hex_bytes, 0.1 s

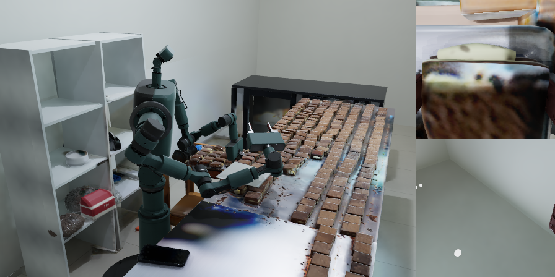R 232 556 1687, -15 -38 91, -98 -5 -19, 81. L 157 882 1967, 11 99 -5, -43 0 -90, 67. Base. Camera 800, 0 34 94, 100 0 0

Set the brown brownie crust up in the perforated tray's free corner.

80080080080080080012D7F87FD7FF80080080012A800800800
